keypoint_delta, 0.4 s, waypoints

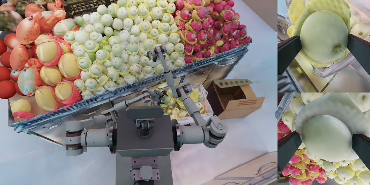R 138 1077 897, 19 80 57, -94 -3 35, 72. L 210 1305 604, 58 80 15, -45 47 -76, 70. Camera 2222, -1 89 46, 100 2 0

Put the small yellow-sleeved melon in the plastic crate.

R499496501480498508523500492 L538544457525481507505498475
